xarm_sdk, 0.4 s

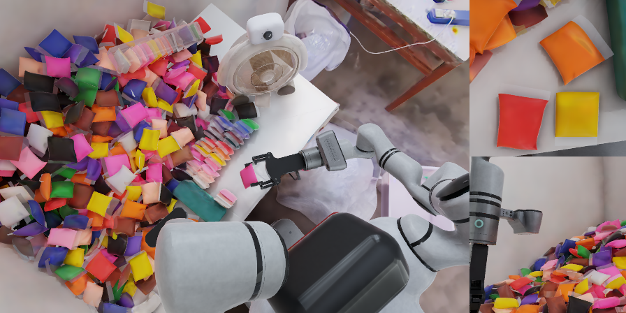R 265 -85 126, 38 92 -3, 92 -38 0, 49. L 165 128 78, -13 -1 -99, 8 -100 0, 0. Camera 180 42 849, 21 -16 -97, -61 -79 0
right.set_servo_cartesian([265.3, -84.9, 126.5, 172.5, -88.0, 75.0])
right.set_gripper_position(652)
left.set_servo_cartesian([164.5, 127.7, 78.2, 179.7, 7.4, 4.6])
left.set_gripper_position(0)

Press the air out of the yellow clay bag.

right.set_servo_cartesian([267.0, -79.2, 118.1, 165.6, -82.6, 84.4])
right.set_gripper_position(375)
left.set_servo_cartesian([174.1, 130.1, 70.6, 179.8, 7.4, 4.4])
